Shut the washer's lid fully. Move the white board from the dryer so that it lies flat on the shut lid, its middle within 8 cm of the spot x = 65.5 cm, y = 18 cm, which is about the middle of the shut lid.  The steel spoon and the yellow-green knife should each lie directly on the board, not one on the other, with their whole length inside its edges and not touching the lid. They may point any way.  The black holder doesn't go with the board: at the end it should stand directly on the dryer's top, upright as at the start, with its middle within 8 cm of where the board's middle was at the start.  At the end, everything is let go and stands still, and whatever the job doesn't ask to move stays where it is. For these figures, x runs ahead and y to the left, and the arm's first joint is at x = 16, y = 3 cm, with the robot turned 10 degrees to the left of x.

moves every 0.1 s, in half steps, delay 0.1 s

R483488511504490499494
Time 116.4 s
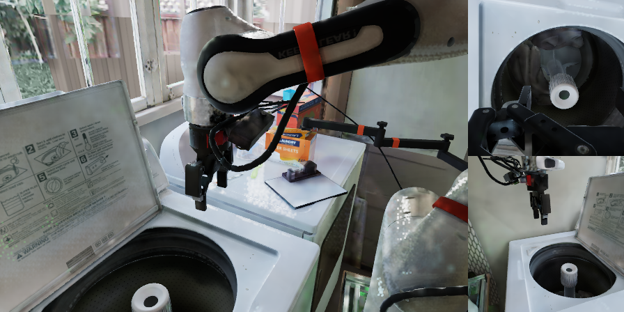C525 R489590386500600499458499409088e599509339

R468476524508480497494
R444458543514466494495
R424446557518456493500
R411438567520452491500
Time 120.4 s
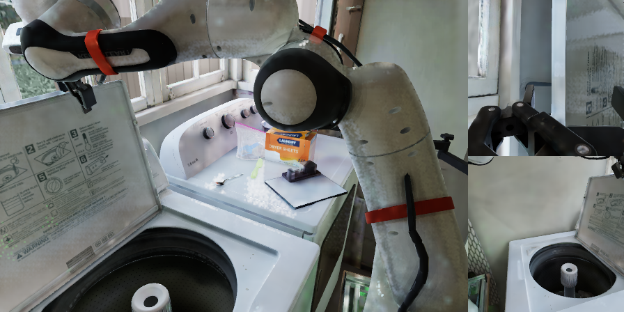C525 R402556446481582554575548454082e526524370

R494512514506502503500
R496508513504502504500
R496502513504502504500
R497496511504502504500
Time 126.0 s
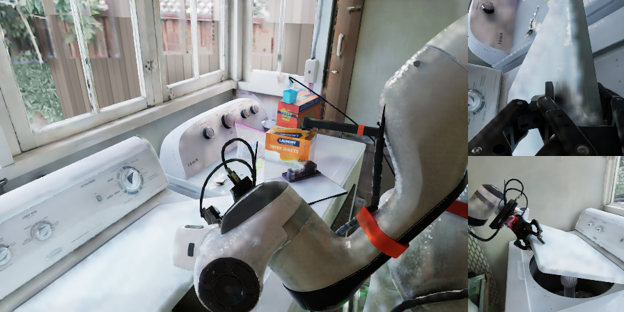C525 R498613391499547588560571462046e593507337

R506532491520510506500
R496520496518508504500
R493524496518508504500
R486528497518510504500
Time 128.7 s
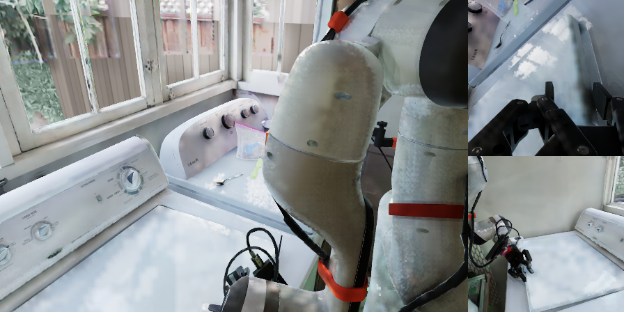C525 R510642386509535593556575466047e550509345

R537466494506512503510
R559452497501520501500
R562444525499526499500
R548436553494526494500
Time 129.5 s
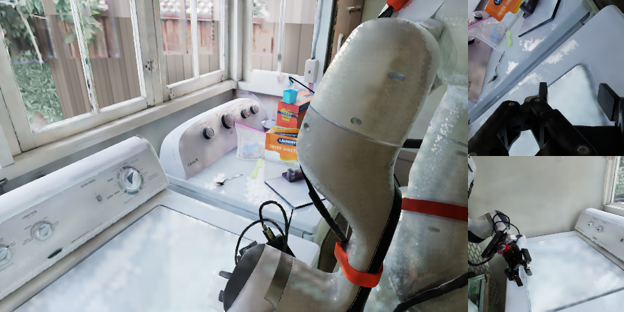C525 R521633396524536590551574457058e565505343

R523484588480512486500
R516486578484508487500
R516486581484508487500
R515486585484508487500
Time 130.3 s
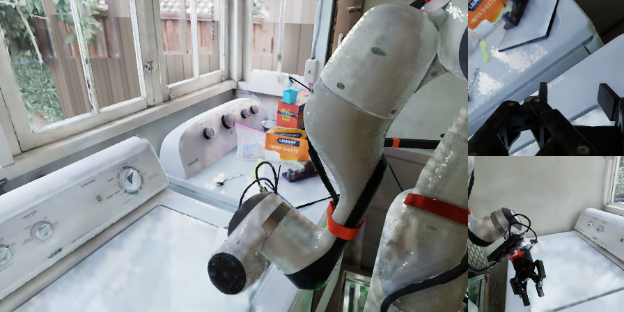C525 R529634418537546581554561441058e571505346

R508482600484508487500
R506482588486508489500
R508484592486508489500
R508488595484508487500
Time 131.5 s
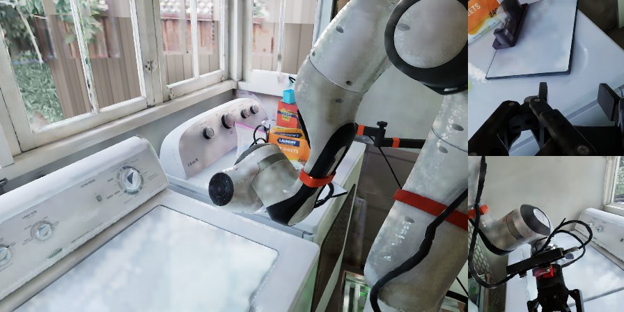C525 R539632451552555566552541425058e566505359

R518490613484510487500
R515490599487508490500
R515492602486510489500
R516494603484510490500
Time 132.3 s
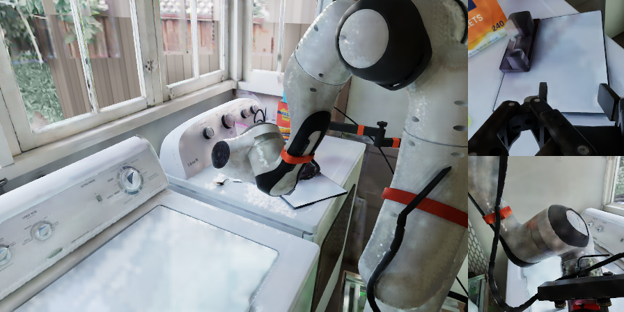C525 R546630475561556556550528418058e559509372

R522494606479514490500
R518496593483512492500
R519496595483514492500
R520498596482514490500
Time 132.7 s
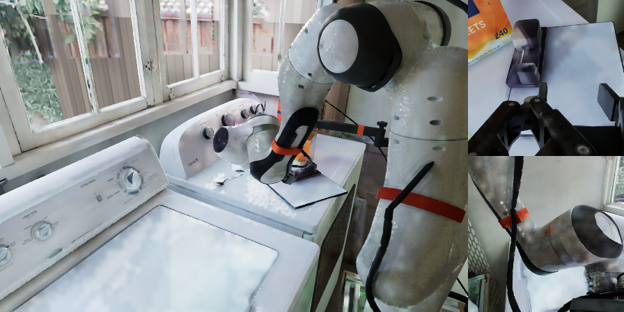C525 R549629486565558549547520414058e556512380

R523496602479514490500
R520494590482514490500
R522494583483514489500
R516494572484512490500
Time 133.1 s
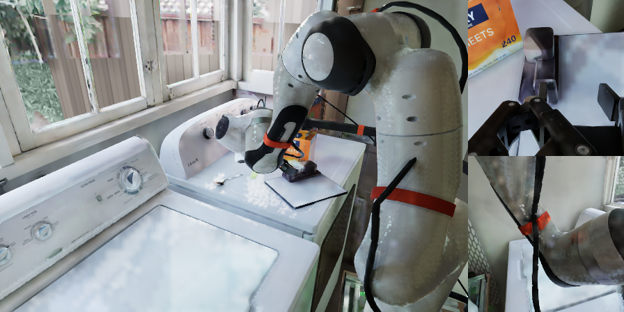C525 R553629498568560542544513411058e553516387

R513494564484512490500
R512492554486510492500
R510492547489510492500
R509492540490510493500
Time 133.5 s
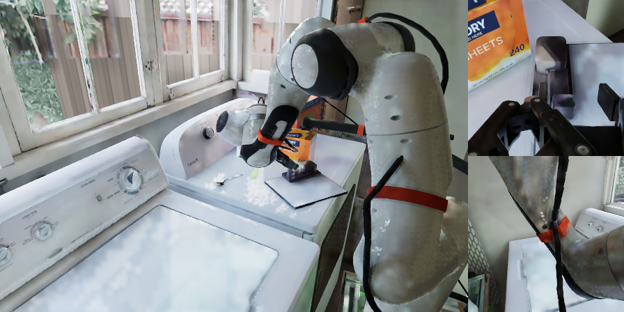C525 R555629505571559538542508410058e551520392

R509494534490510493500
R507494530489510494500
R509492528489508494500
R507492527490508496500
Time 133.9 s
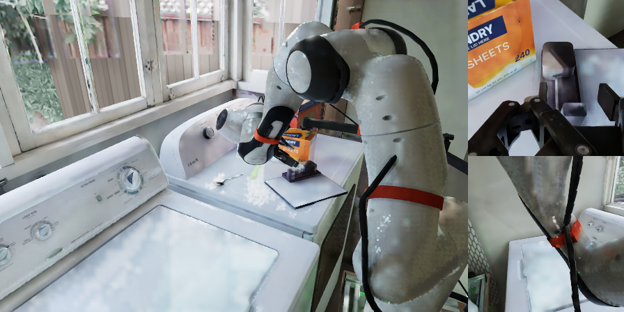C525 R556629509573559536541505409058e550523395

R506492523490508496500
R504492516491508497500
R503494511491508497500
R501494507494508497500
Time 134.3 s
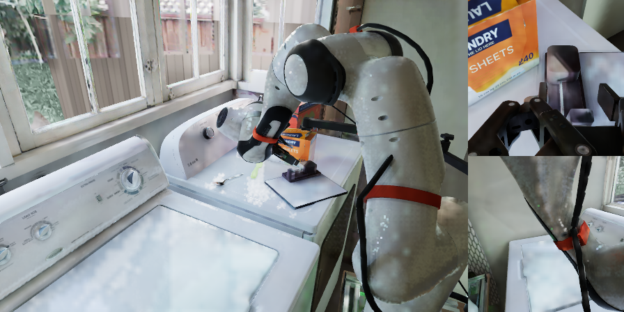C525 R556629511573559535541503409058e549524397

R501494507494508497500
R500492506494506497500
R499494507496504499500
R499496504
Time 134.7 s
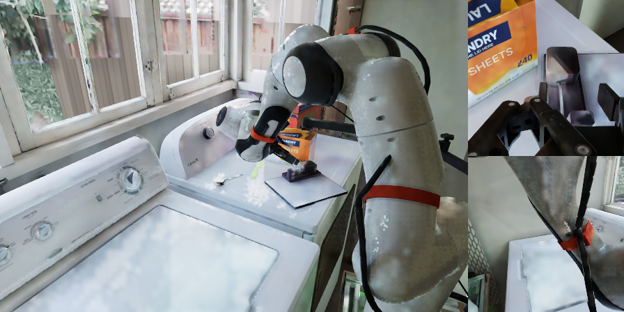C525 R557629511574559532539502408058e549525398

hold
hold
hold
hold
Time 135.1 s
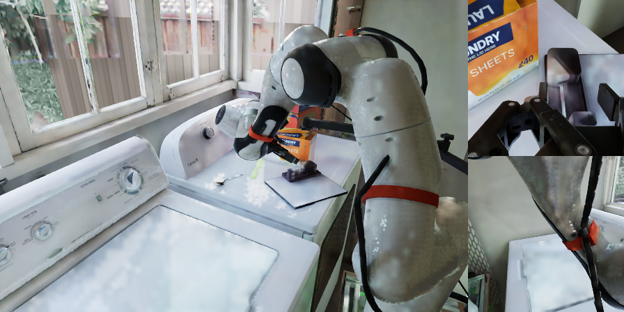C525 R556628512575559531538501408058e548526399

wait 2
R521516507500498500520
R543534514500496500520
R558546521500496500518
R562552528500494500509
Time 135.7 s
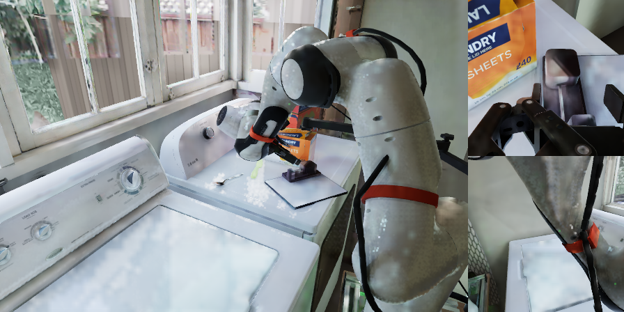C525 R560631512575559530537500407078e549527400

R557548528501492501500
R541538524501490501500
R530530521503490500500
R521522518503490500500
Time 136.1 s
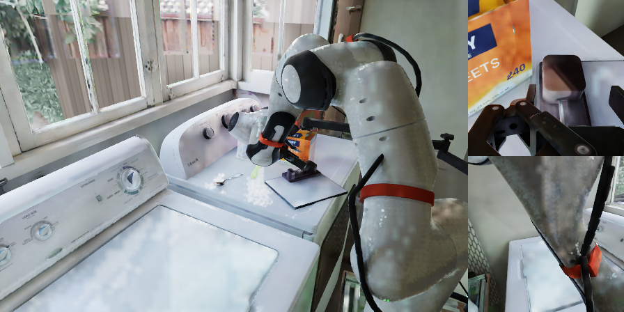C525 R568637515575559529537499407078e550529403

R517520517504492501500
R516518515504492501500
R517516517504492501500
R517516517504492501500
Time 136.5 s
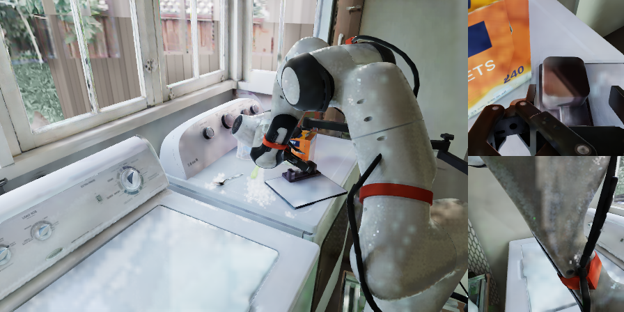C525 R570639516575559529537498407078e550530404

R517516517504492501500
R514514517504492501500
R509512514504492501500
R504508513504494501500
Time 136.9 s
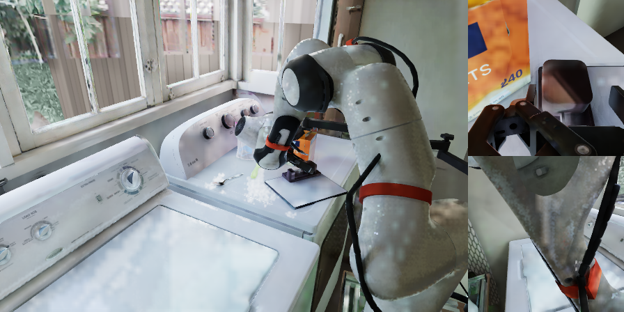C525 R573641517575559529538498407078e551531405

R501506513504494501500
R499504513504494501500
R499504513504494501500
R501504510504494501500
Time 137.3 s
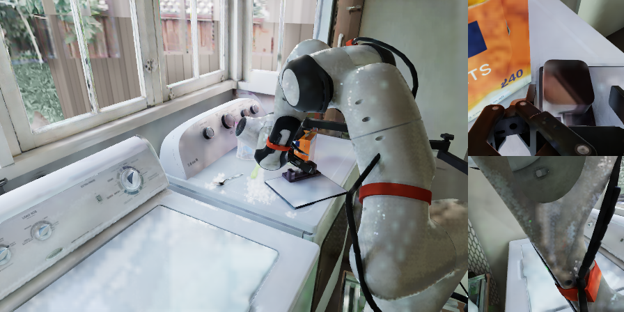C525 R572641517575559531539498408078e551531406

R503504506
R504502501
R501502496
R500500494
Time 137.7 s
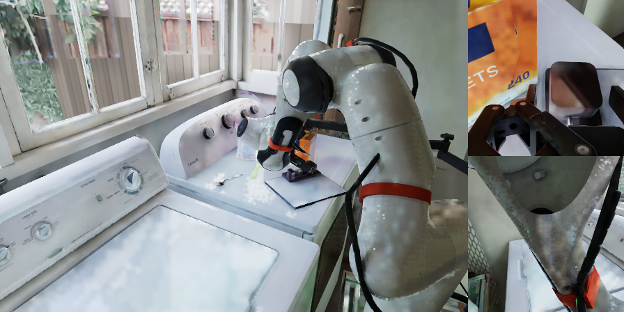C525 R573642519574559533541500409078e551531406

R499500493
R499498496
R499496496
R497496497
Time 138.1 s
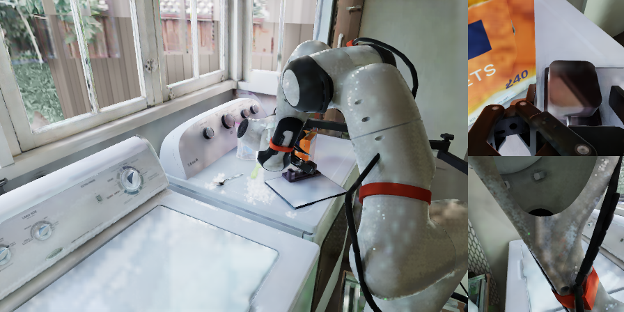C525 R573642518574559533541500409078e551531406

R497496497
R497496497
R497496497
R500496497
R500496497
R500498497
R501498499
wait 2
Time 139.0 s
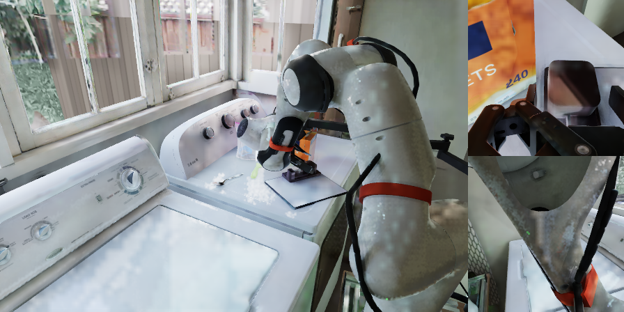C525 R573642518574559533541500409078e551531405

hold
R501500499500500500460
R500500500500500500460
R500500500500500500460
R500500500500500500460
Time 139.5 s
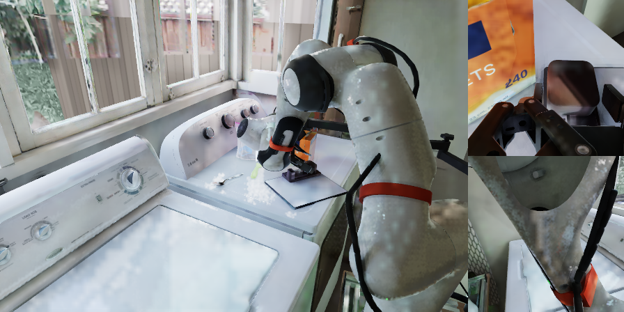C525 R573642518574559533541500409056e551530405

R500500500500500500460
R500500500500500500460
R500500500500500500460
R500500500500500500460
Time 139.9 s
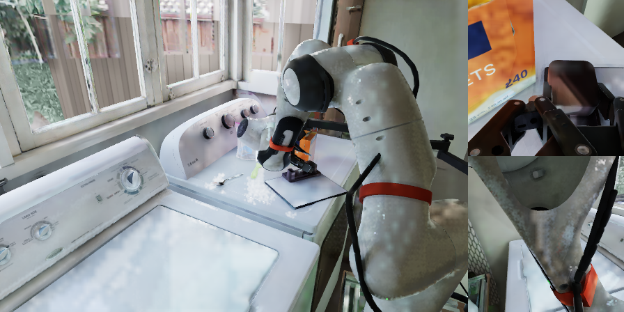C525 R573642518574559533541500409050e551530405

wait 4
R490464499500504500490
R483426497500506500490
R455432489500512500490
R429446481499518499490
R408470477497520497490
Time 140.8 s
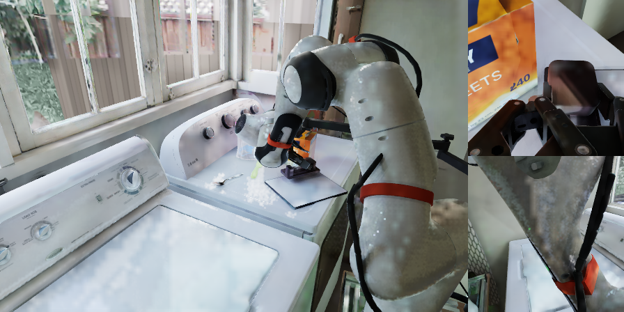C525 R569636517574559532538502407050e550529403

R424488483496516499490
R425496482497502497490
R431500479497490497490
R426498469497484497490
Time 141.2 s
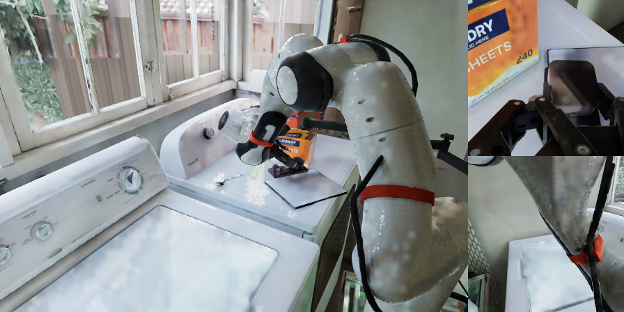C525 R556635513574560530537501407050e546529401

R445494473500486497490
R440486466501476499490
R438476464501468499490
R443474464503468500490
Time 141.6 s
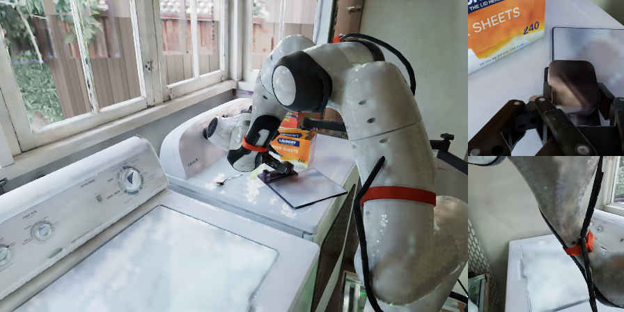C525 R546637508571559538547500412050e544527398

R438470455503466500490
R432470449501464501490
R432470449501464501490
R428470448501468501490
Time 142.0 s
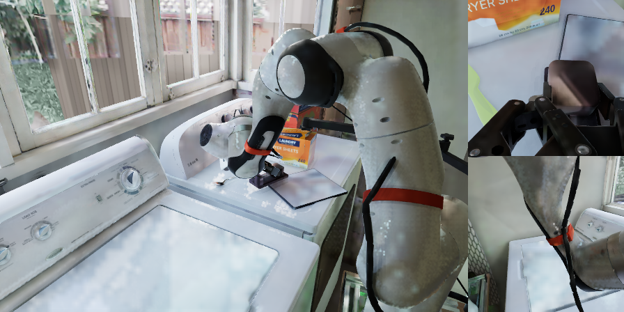C525 R536637502564559549562500421050e545522392

R426470447503470500490
R422470448503472500490
R439472462503480500490
R438472464503482500490
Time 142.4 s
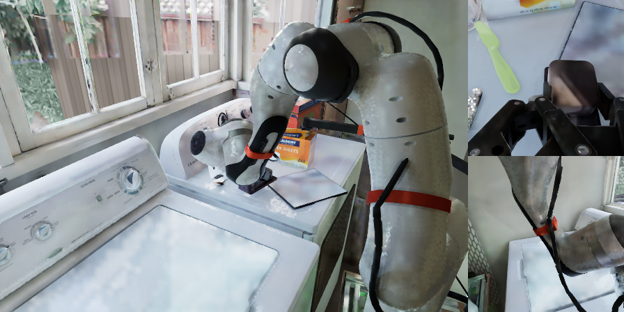C525 R524636493556560558572499431050e546519386

R436472465503484500490
R428474462503484500490
R440474469503488500490
R436474468506490500490
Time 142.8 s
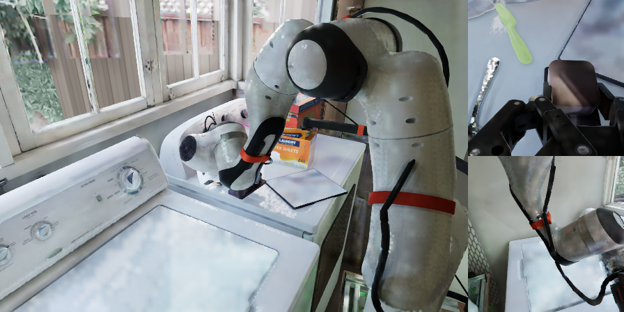C525 R514635486551560562578499437050e545517383

R435472466504492499490
R429472461504492499490
R443470469506496497490
R439470465506498497490
